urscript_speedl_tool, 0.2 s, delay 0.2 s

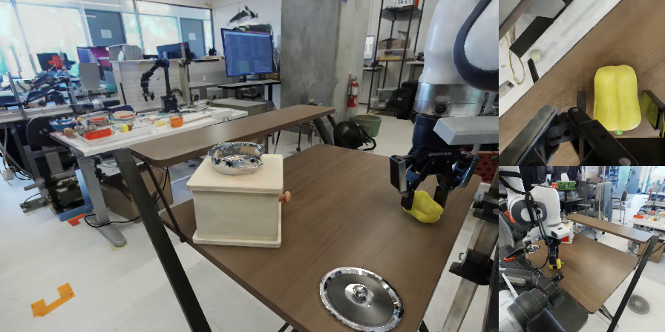R 314 261 429, 0 100 0, -100 0 -5, 58. Camera 287, -1 37 93, 100 4 0

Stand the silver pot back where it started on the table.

speedl(in_tool([-0.001, 0.002, -0.043, -0.01, -0.01, 0.00]), a=5)
rq_move(75)
